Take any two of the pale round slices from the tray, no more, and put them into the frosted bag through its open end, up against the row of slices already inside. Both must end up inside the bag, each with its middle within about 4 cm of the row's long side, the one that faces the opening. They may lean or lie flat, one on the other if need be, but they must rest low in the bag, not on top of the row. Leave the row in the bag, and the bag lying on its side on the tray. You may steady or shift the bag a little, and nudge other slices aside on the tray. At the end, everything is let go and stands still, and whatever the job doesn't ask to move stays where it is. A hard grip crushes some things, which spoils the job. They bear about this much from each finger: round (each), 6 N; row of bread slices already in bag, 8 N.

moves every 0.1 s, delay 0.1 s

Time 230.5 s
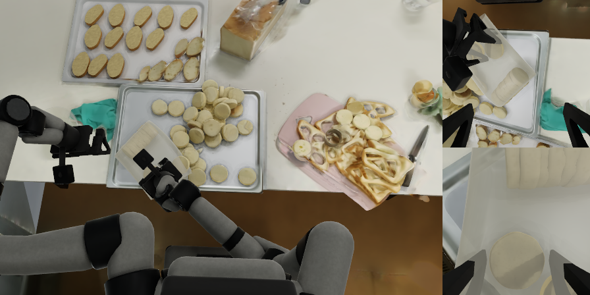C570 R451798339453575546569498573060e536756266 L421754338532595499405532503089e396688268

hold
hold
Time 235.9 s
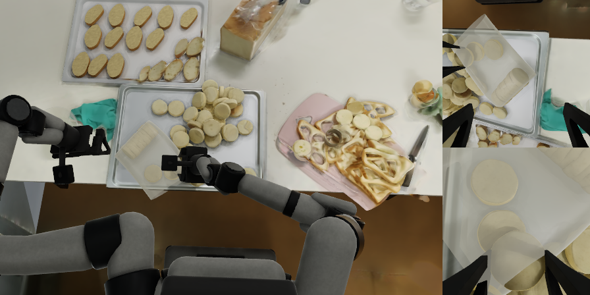C570 R472795343444579522503475597049e571735288 L421754338532595499405532503089e396688268

R498489499
R499495500
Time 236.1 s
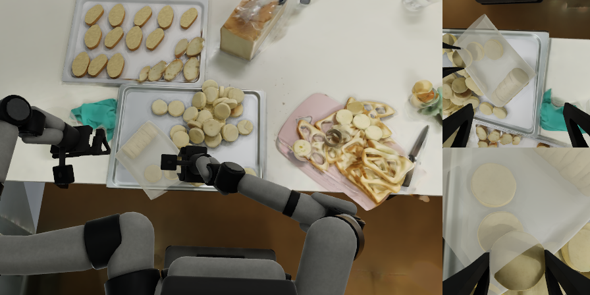C570 R471792343443579523503474596049e571735288 L421754338532595499405532503089e396688268

hold
hold
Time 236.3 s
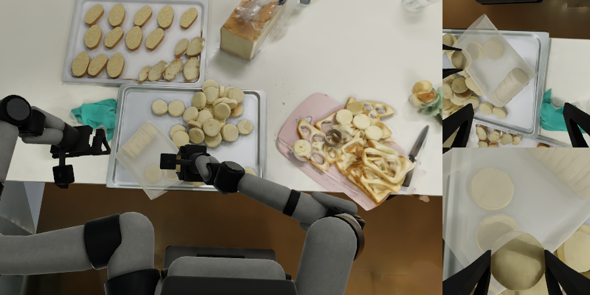C570 R471792343443579523503474596049e571735289 L421754338532595499405532503089e396688268

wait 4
R497500499499503501500
R494500498498507503500
R488500496497512505500
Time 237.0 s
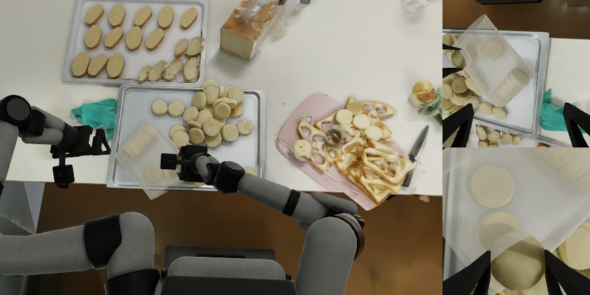C570 R471793342444579524507475597049e570736288 L421754338532595499405532503089e396688268

R482498495496515508500
R480498494495517509500
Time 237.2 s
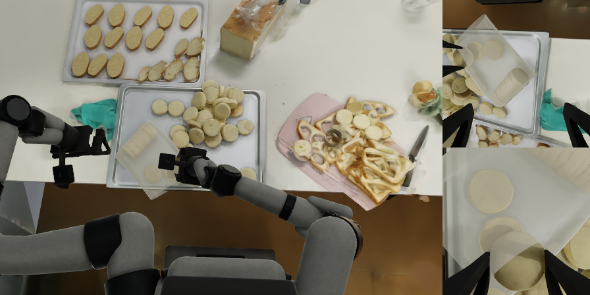C570 R468793342444578528518478596049e567741285 L421754338532595499405532503089e396688268

R481499494495517508500
R480500494495517508500
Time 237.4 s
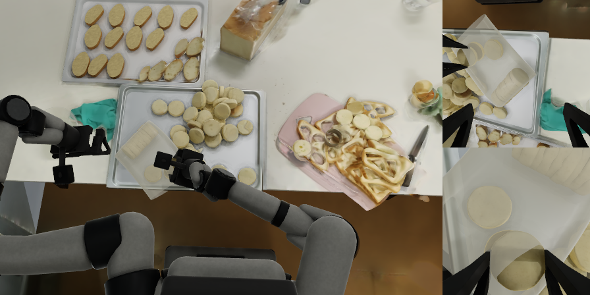C570 R465793341444576533530482594049e563746280 L421754338532595499405532503089e396688268

R480499495495517509500
R481499495495518509500
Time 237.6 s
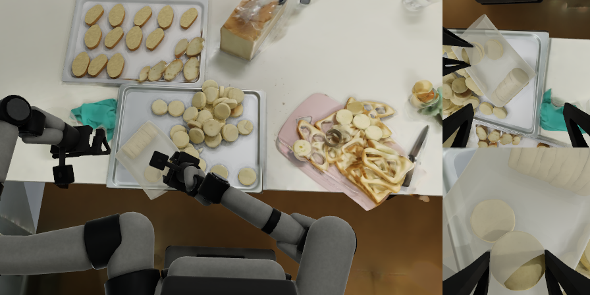C570 R461792340443573537542486590049e557750275 L421754338532595499405532503089e396688268

R483500494495517508500
R489501496496511505500
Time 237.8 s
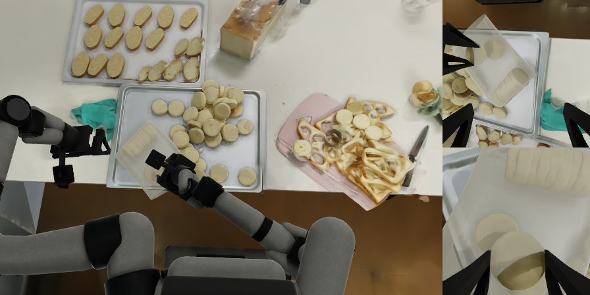C570 R458792339444571542552491585049e552753271 L421754338532595499405532503089e396688268

R491502497496510504500
R493501500497511504500
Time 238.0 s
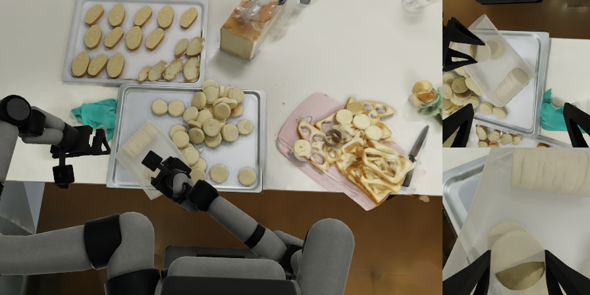C570 R456792338445571544557494582049e547755267 L421754338532595499405532503089e396688268

R491501497497509504500
R493503499498506502500
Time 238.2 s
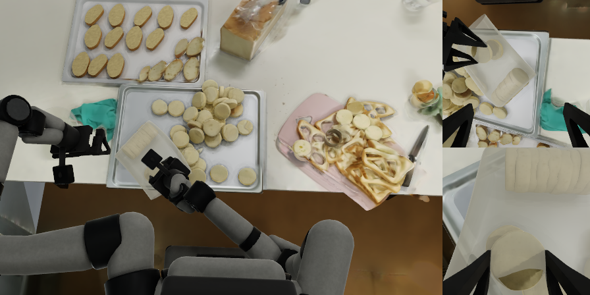C570 R454793337445570545562498578049e544756265 L421754338532595499405532503089e396688268

R495504503499504501500
R497503504500503501500
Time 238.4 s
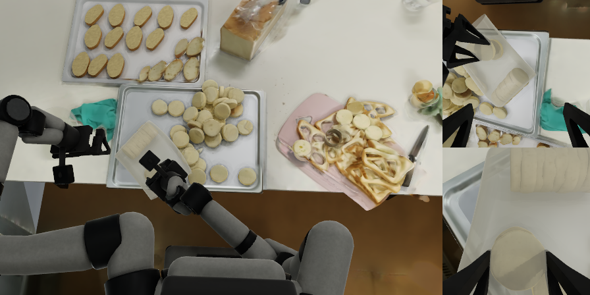C570 R453793337446570546564500577049e542757264 L421754338532595499405532503089e396688268

R498504505
R497504505e491501495
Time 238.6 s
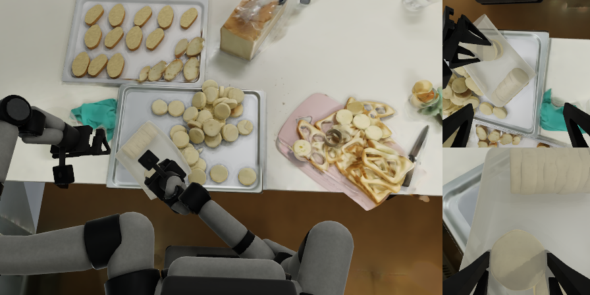C570 R452794337445570546564500577049e541757263 L421754338532595499405532503089e396688268

R499503505e492501494
R497502502
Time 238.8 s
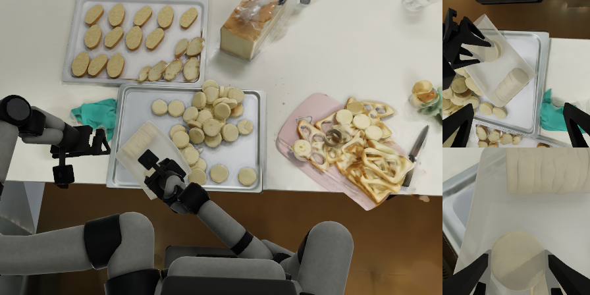C570 R452794339446570547565499576049e540757263 L421754338532595499405532503089e396688268

R498503501
R499502502500501501512
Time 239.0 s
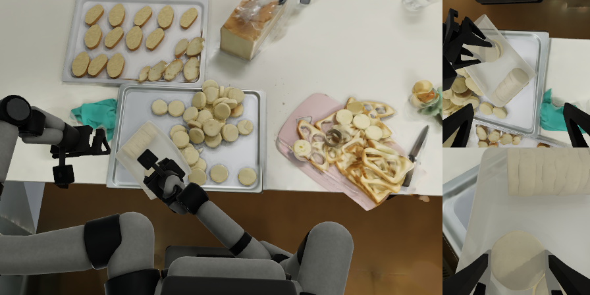C570 R452795338446570547565499576049e539757262 L421754338532595499405532503089e396688268

R500501502500501501512
R500501501500500500507
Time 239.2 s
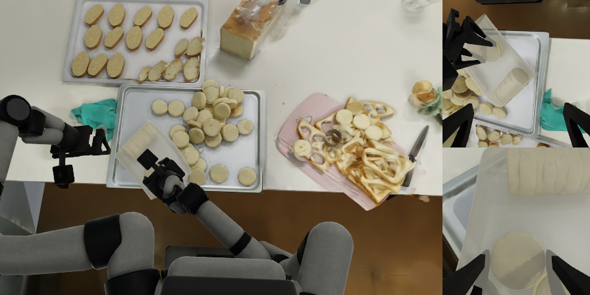C570 R451795339446570547565499576059e539757262 L421754338532595499405532503089e396688268

hold
hold
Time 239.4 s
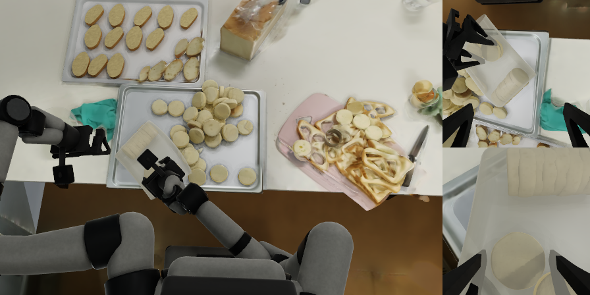C570 R451795339446570547565499576060e539757262 L421754338532595499405532503089e396688268

hold
hold
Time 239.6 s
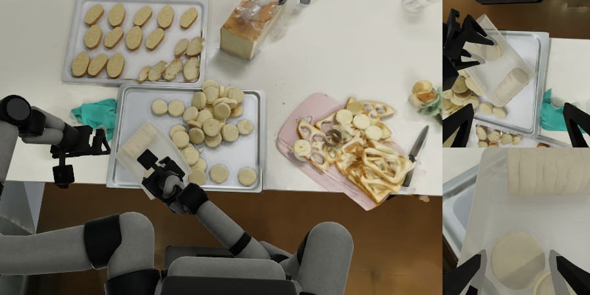C570 R451795339446570547565499576060e539757262 L421754338532595499405532503089e396688268

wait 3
R502494499497500497500
R504489497494500494500
R505486497494500493500
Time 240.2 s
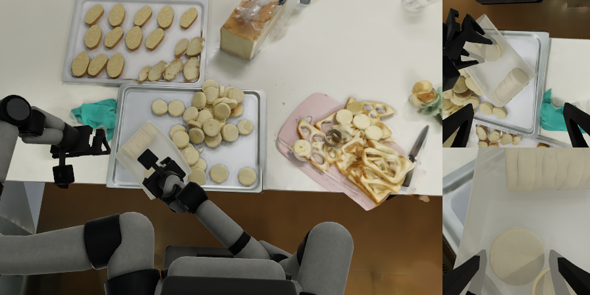C570 R454796338451575544566500575060e538757264 L421754338532595499405532503089e396688268

R503484497495500493500
R506492494494500492500
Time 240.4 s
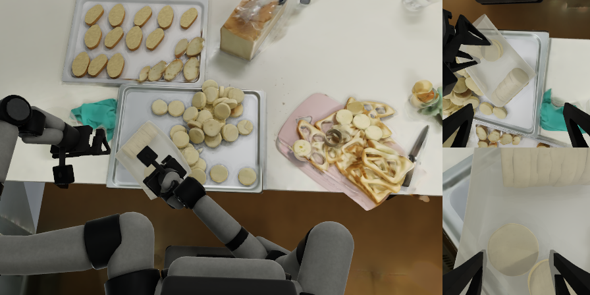C570 R454793337454579540566500575060e536756265 L421754338532595499405532503089e396688268

R508496493494500492500
R509497495494500492460
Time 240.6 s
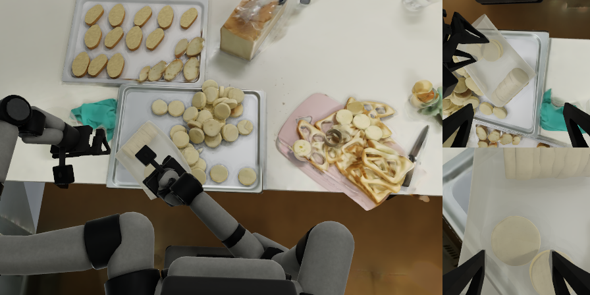C570 R456793336459584536566500575060e534755267 L421754338532595499405532503089e396688268

R509497494494500492460
R507498495495500492462
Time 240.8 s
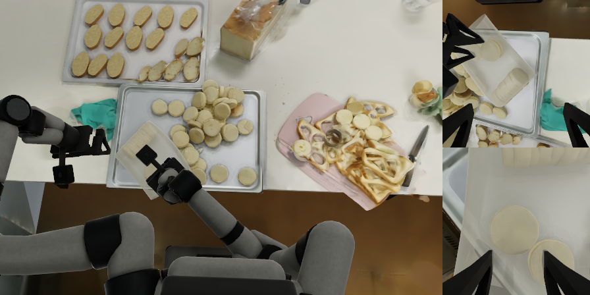C570 R458792334463587532566501575026e533755269 L421754338532595499405532503089e396688268

R507501495495500493482
R505503496497499495500
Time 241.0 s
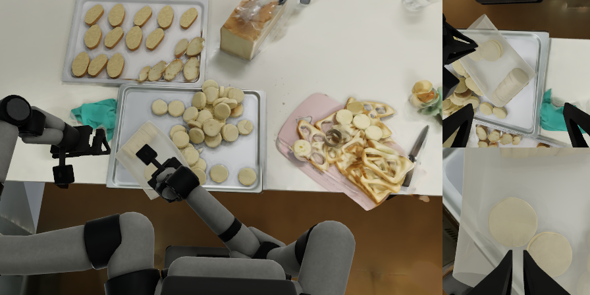C570 R459793333467590528567501575005e532754270 L421754338532595499405532503089e396688268

R503504498499499497500
R502508499
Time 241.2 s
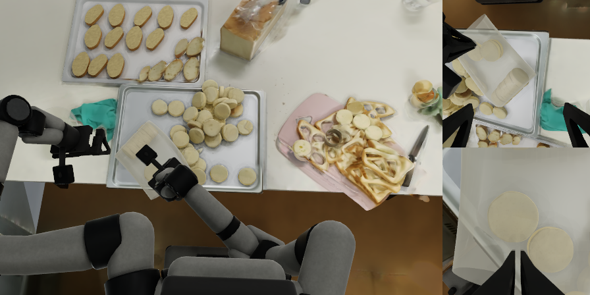C570 R460794333469591527566500575005e531754271 L421754338532595499405532503089e396688268

R501509499
R500509500
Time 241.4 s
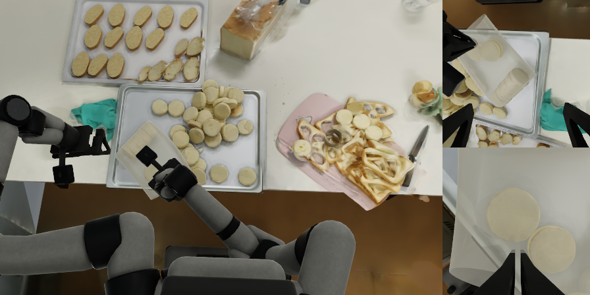C570 R460795333469591527566500575005e532754271 L421754338532595499405532503089e396688268

R501510500
R502510500
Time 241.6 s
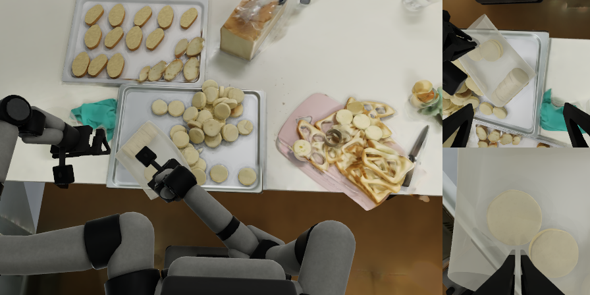C570 R459796333469591527566500575005e532754271 L421754338532595499405532503089e396688268

R501509500
R501507499
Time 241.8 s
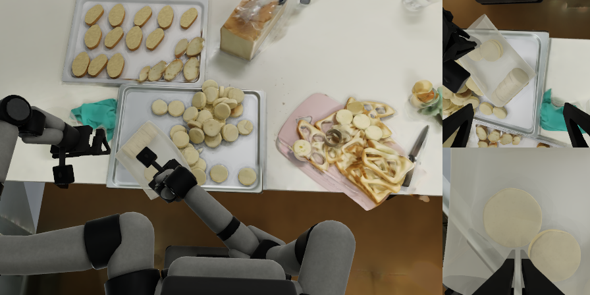C570 R459798333469591527566500575005e532754271 L421754338532595499405532503089e396688268

R501505499
R498503500
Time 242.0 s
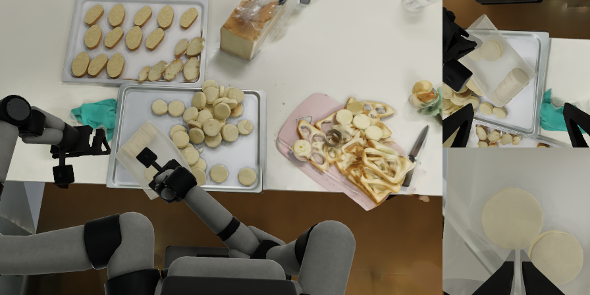C570 R459799333469591527566500575005e532754271 L421754338532595499405532503089e396688268

R496503500
R495502501
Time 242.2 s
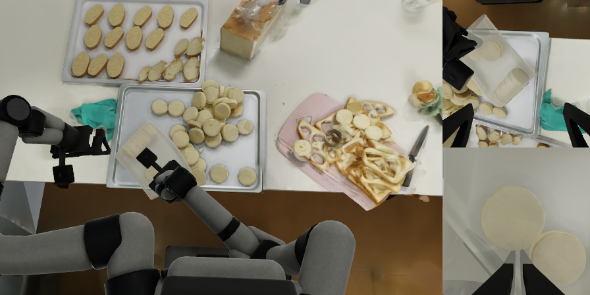C570 R459800333470592527565500576005e531754271 L421754338532595499405532503089e396688268

R494499503
R497500502
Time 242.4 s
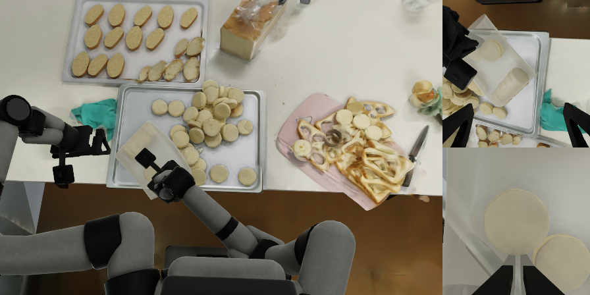C570 R458800333469591526565500576005e531753271 L421754338532595499405532503089e396688268

hold
hold
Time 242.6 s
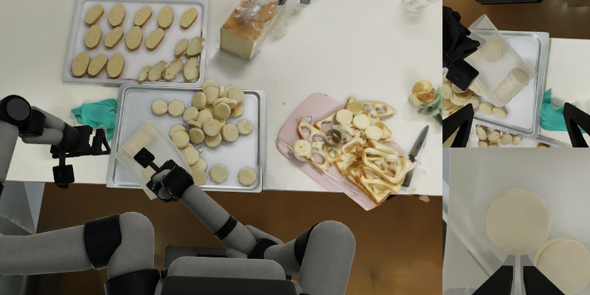C570 R457800333469591526565500576005e530753271 L421754338532595499405532503089e396688268

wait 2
R497500504502501502500
R494501507504500504500
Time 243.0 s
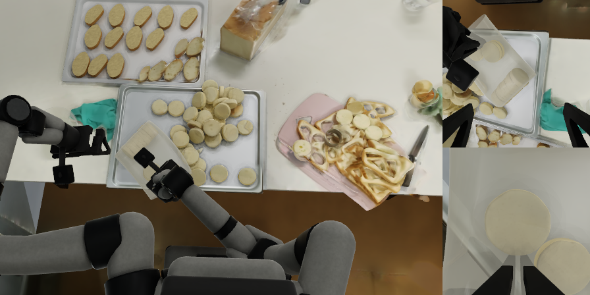C570 R457800334468591527566500575005e530753271 L421754338532595499405532503089e396688268

R492502509505500506500
R493503508505500506500
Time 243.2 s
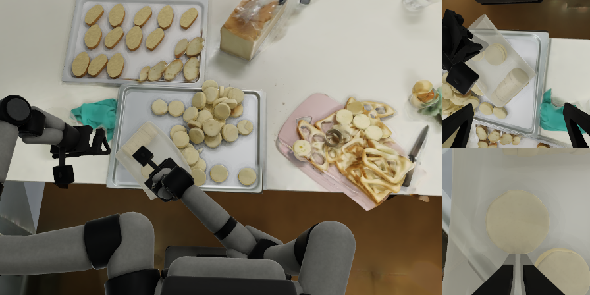C570 R454799337464588532566500575005e531754271 L421754338532595499405532503089e396688268

R498504504503500503500
R497504501502500503500
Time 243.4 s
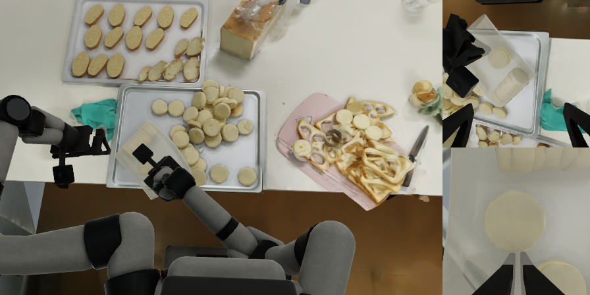C570 R454800338462586534566500575005e531754270 L421754338532595499405532503089e396688268

R496502503502500503500
R496503503502500503500
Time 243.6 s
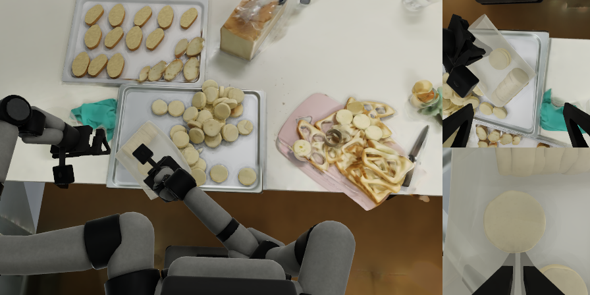C570 R453799339460584536566500575005e531754270 L421754338532595499405532503089e396688268

R498503501
R498503501501499501511
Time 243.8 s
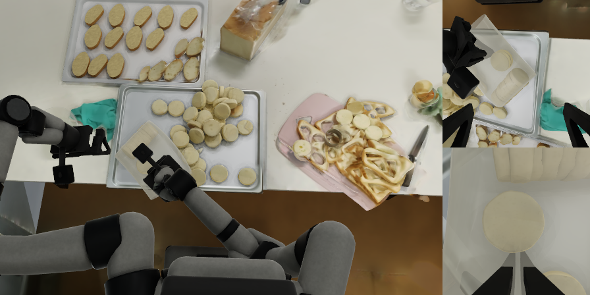C570 R452800340458583537566499575005e532754270 L421754338532595499405532503089e396688268

R497502502500499501511
R496502503500500501506
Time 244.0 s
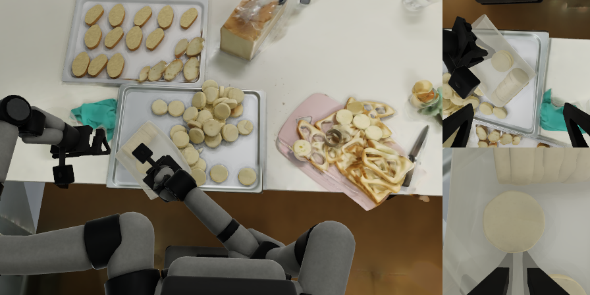C570 R452800340458583537566500575015e531754270 L421754338532595499405532503089e396688268

R498501503
hold
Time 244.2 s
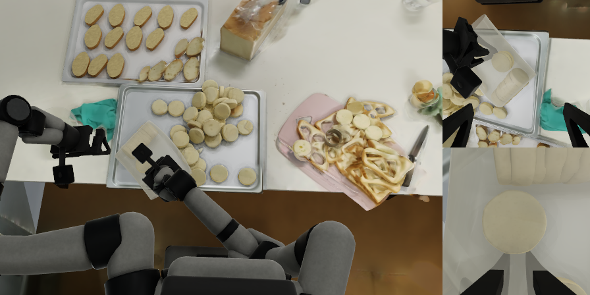C570 R451801341457582538566500575015e531754270 L421754338532595499405532503089e396688268

hold
hold
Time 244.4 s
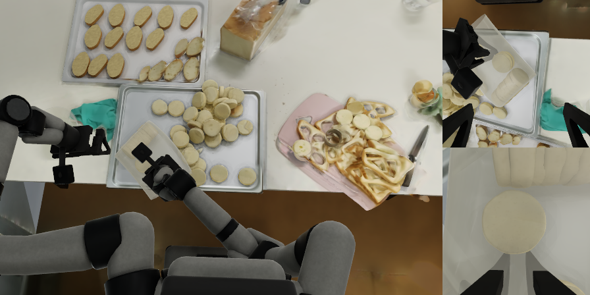C570 R451801341457582538566500575015e531754270 L421754338532595499405532503089e396688268

hold
R503497497
R506492495
R510483492
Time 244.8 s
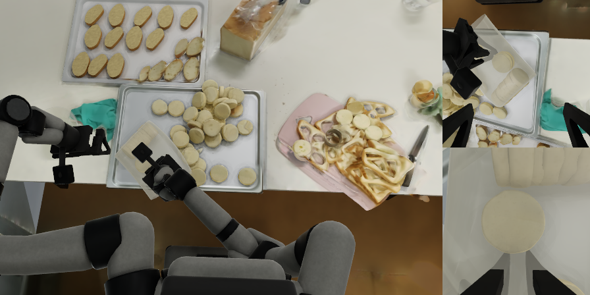C570 R452799341458582538567500574015e532754269 L421754338532595499405532503089e396688268

R511478489
R509474488500499500540
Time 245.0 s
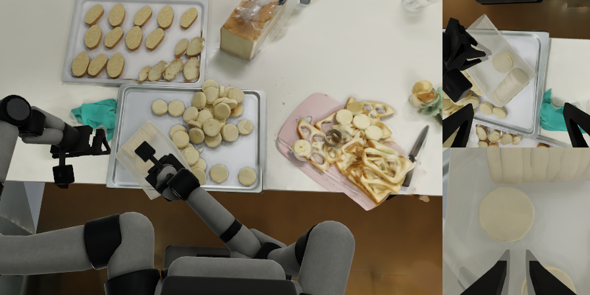C570 R455795340458582538567499574015e534755269 L421754338532595499405532503089e396688268

R508473489500499500540
R507477492500499500532
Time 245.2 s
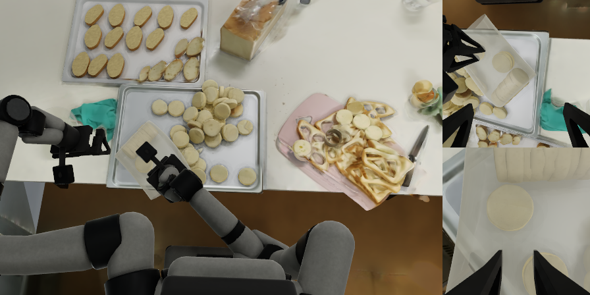C570 R456790337457582538566500575049e535755268 L421754338532595499405532503089e396688268

R505482495501499500512
R504487497
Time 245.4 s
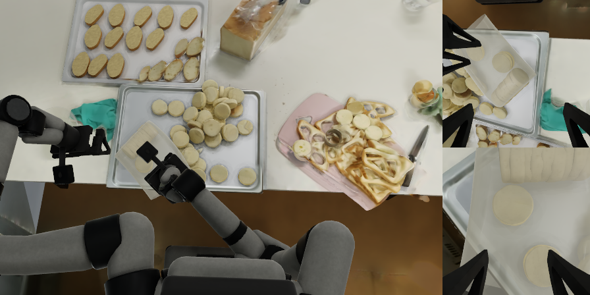C570 R457786337457582538566500575060e536755268 L421754338532595499405532503089e396688268

R503490496
R502494497
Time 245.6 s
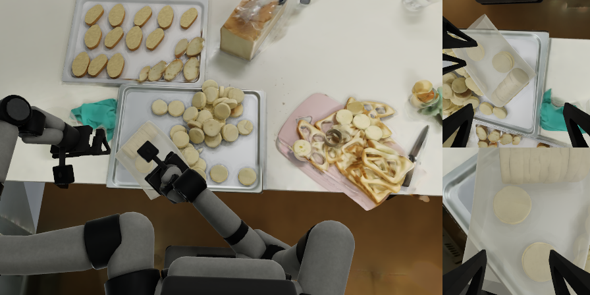C570 R458784336457582538566500575060e536755268 L421754338532595499405532503089e396688268

R500497498
R500498498
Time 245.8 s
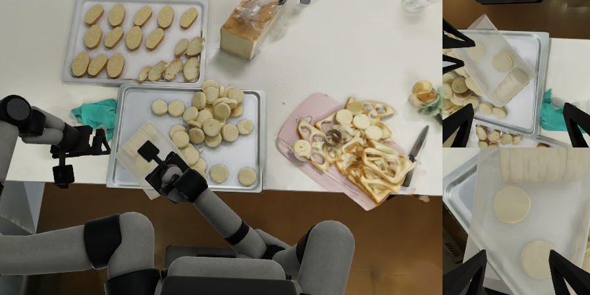C570 R458784336457582538566500575060e536755268 L421754338532595499405532503089e396688268

R500498498
R500498498
R499498498
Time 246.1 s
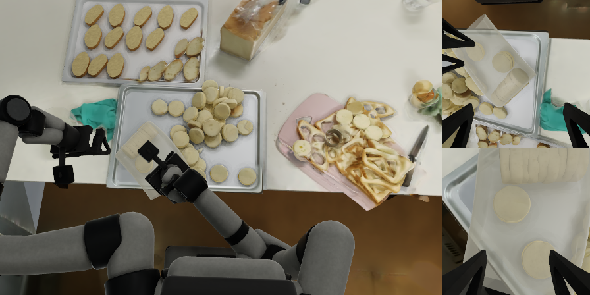C570 R458784336457582538566500575060e536755268 L421754338532595499405532503089e396688268

hold
hold
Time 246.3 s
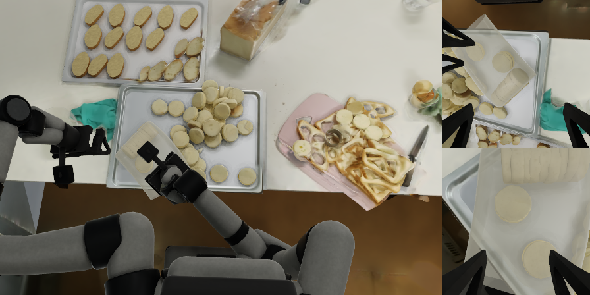C570 R458784336457582538566500575060e536755268 L421754338532595499405532503089e396688268

hold
hold
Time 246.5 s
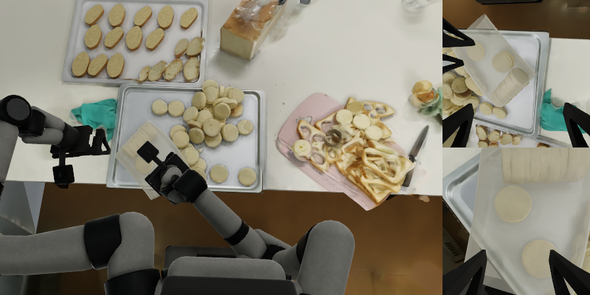C570 R458784336457582538566500575060e536755268 L421754338532595499405532503089e396688268

hold
hold
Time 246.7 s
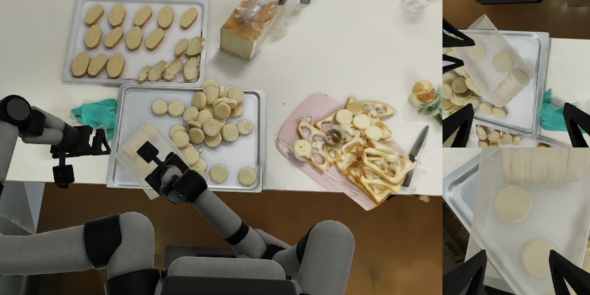C570 R458784336457582538566499575060e536755268 L421754338532595499405532503089e396688268

hold
hold
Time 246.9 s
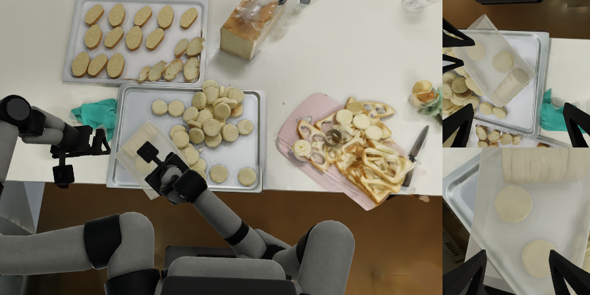C570 R458784336457582538566499575060e536755268 L421754338532595499405532503089e396688268

hold
hold
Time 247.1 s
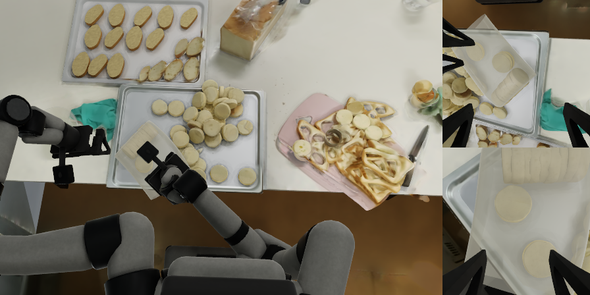C570 R458784336457582538566499575060e536755268 L421754338532595499405532503089e396688268

hold
hold
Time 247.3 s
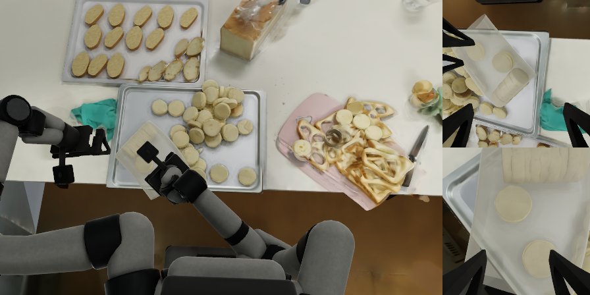C570 R458784336457582538566499575060e536755268 L421754338532595499405532503089e396688268

hold
hold
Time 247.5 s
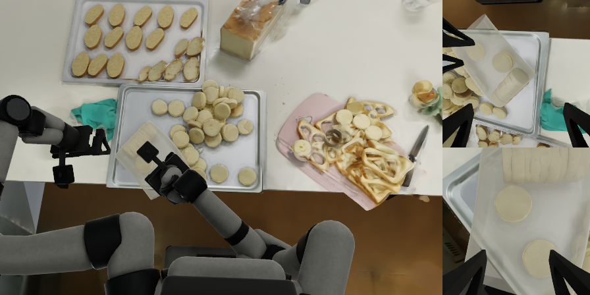C570 R458784336457582538566499575060e536755268 L421754338532595499405532503089e396688268

done
